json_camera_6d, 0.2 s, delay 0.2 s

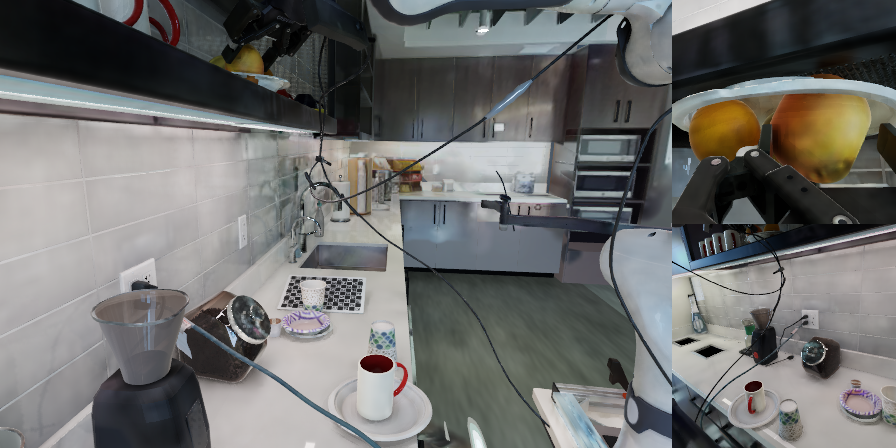R -149 -264 656, -67 51 54, -54 16 -82, 78. Camera 575, 0 -98 -20
{"arm": {"position": [-0.149, -0.264, 0.656], "rotation": [0.509, 0.843, -0.173, -0.543, 0.158, -0.824], "gripper": 0.078}}

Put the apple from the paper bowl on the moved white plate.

{"arm": {"position": [-0.114, -0.281, 0.636], "rotation": [0.518, 0.838, -0.173, -0.548, 0.170, -0.819], "gripper": 0.077}}
